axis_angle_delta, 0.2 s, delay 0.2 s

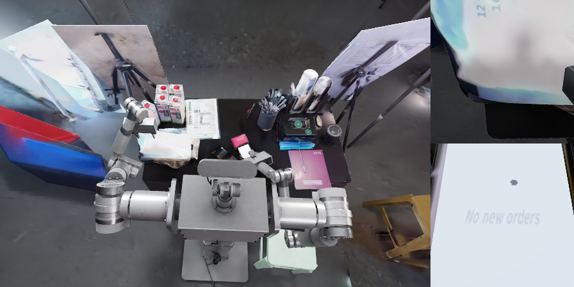R 415 -147 63, 68 33 -65, 45 -89 1, 78. L 458 424 142, 1 0 -100, 3 -100 0, 80. Camera -199 33 1310, 48 0 -88, 4 -100 2

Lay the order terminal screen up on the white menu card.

right position: 4.6 10.6 0.5; rotation: 0.15 -0.03 -0.99 1.4; gripper: 6.0
left position: 0.0 0.0 0.0
